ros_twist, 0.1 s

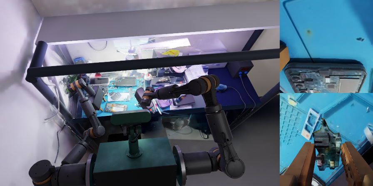R 443 -57 63, 22 19 -96, -84 -46 -28, 18. L 491 212 15, -7 -26 -96, 97 -25 0, 72. Camera -122 -24 1111, 53 -3 -85, -9 -100 -2

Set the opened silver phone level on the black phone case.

right_twist: {linear: {x: 0.000, y: 0.000, z: 0.000}, angular: {x: 0.00, y: 0.00, z: 0.00}}
right_gripper: {position: 0.014}
left_twist: {linear: {x: -0.004, y: -0.024, z: 0.002}, angular: {x: 0.02, y: -0.03, z: 0.02}}
left_gripper: {position: 0.072}
